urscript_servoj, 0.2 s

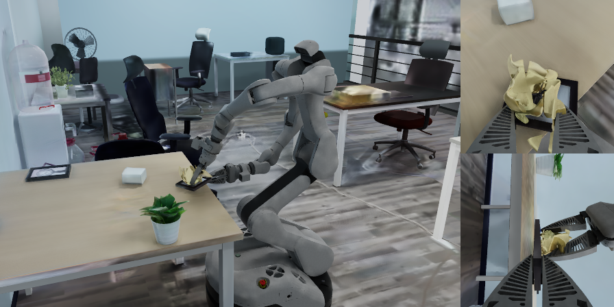R joints -104 -14 -16 -88 -83 -6 -38, 292 -139 7, 98 21 0, 0 0 100, 15. L joints -20 17 119 -97 -126 23 38, 364 -103 33, 34 -28 -90, -64 -77 0, 80. Base. Camera 832 1706 846, -32 -88 -34, -94 34 0
servoj([-1.8066, -0.2374, -0.2762, -1.5361, -1.4488, -0.0985, -0.6637]) # right
rq_move(223) # right
servoj([-0.3569, 0.2964, 2.0849, -1.6849, -2.1966, 0.3977, 0.6623]) # left
rq_move(85) # left
set_base([0.000, 0.000, 0.0000])

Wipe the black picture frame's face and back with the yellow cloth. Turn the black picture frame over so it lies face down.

rq_move(255) # right
servoj([-0.3542, 0.2931, 2.0808, -1.6899, -2.1992, 0.3907, 0.6697]) # left
rq_move(92) # left
